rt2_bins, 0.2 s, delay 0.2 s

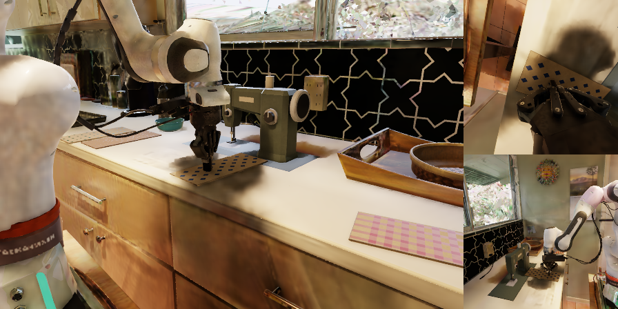R 424 67 16, 4 2 -100, 90 43 4, 0. Camera -74 -563 293, 65 70 -29, 73 -68 0

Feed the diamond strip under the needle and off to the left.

0 127 145 126 128 130 129 255
